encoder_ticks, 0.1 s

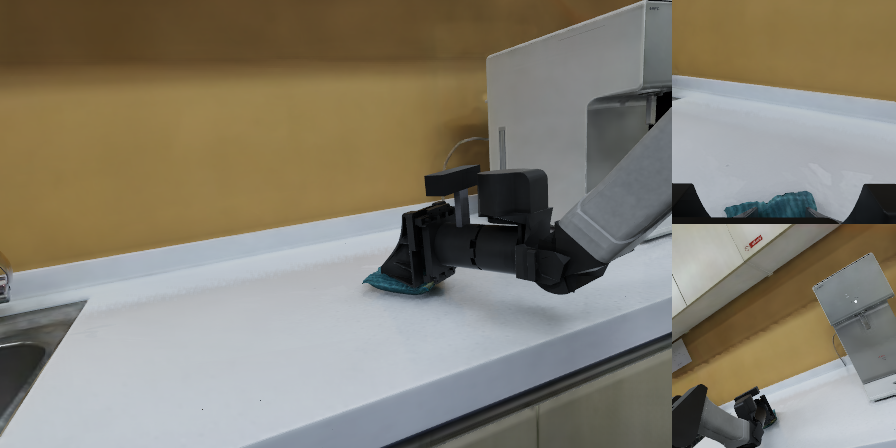R joints 12 132 82 49 -9 -2, 622 161 29, 93 37 -1, 37 -93 3, 41. Camera 103 449 211, 92 -35 -18, -37 -92 -10
2187,3554,2982,2611,1941,2022,41

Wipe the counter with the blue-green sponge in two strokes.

2173,3486,2821,2613,1927,2029,41
